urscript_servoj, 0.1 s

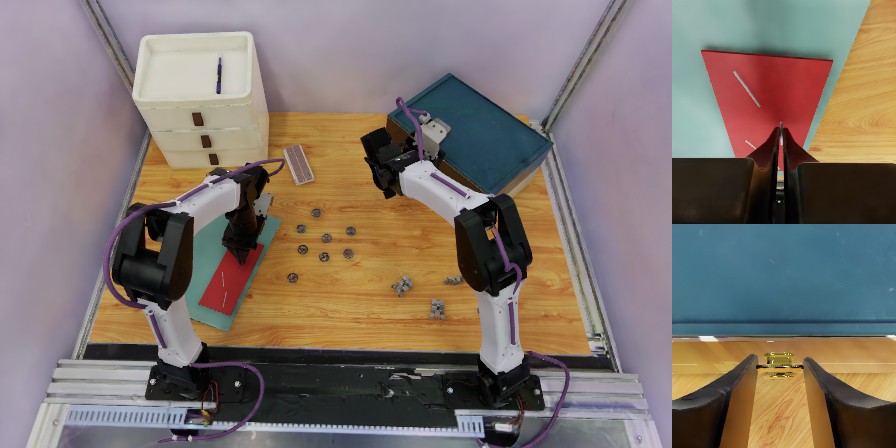R joints 29 120 94 -31 65 55, 486 -196 137, 65 -68 -34, -73 -69 -1, 39. L joints -15 106 70 -54 -4 -2, 282 242 33, 1 8 -100, -23 -97 -8, 1. Camera -164 1 957, 51 2 -86, 3 -100 -1
servoj([0.5117, 2.1013, 1.6470, -0.5365, 1.1420, 0.9564]) # right
rq_move(138) # right
servoj([-0.2629, 1.8498, 1.2237, -0.9510, -0.0773, -0.0338]) # left
rq_move(253) # left

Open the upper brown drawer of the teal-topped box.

servoj([0.5987, 2.1112, 1.6804, -0.7375, 1.1809, 1.1554]) # right
rq_move(157) # right
servoj([-0.2629, 1.8443, 1.2273, -0.9492, -0.0756, -0.0340]) # left
rq_move(255) # left
